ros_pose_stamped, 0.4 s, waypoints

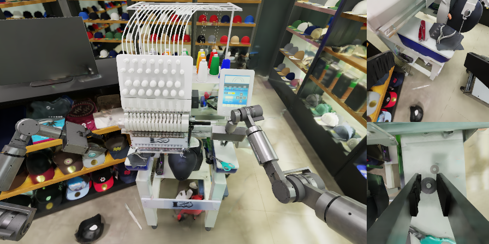R 758 -235 47, 37 -4 -93, -10 -100 0, 20. L 675 407 127, 36 -65 -67, -88 -48 -1, 95. Base. Camera 58 -1 766, 78 0 -63, 0 -100 1
right_pose: {position: {x: 0.7583, y: -0.2345, z: 0.0466}, orientation: {x: 0.981, y: -0.047, z: 0.188, w: 0.009}}
right_gripper: {position: 0.0196}
left_pose: {position: {x: 0.6745, y: 0.4075, z: 0.1270}, orientation: {x: 0.786, y: -0.467, z: 0.350, w: 0.204}}
left_gripper: {position: 0.0954}
base: {forward: 0.0000, left: 0.0000, turn_left: 0.000}

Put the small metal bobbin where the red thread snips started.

right_pose: {position: {x: 0.7268, y: -0.2437, z: 0.0339}, orientation: {x: 0.980, y: -0.050, z: 0.192, w: 0.009}}
right_gripper: {position: 0.0000}
left_pose: {position: {x: 0.6744, y: 0.4073, z: 0.1268}, orientation: {x: 0.785, y: -0.468, z: 0.351, w: 0.204}}
left_gripper: {position: 0.0960}
base: {forward: -0.0001, left: 0.0000, turn_left: 0.000}
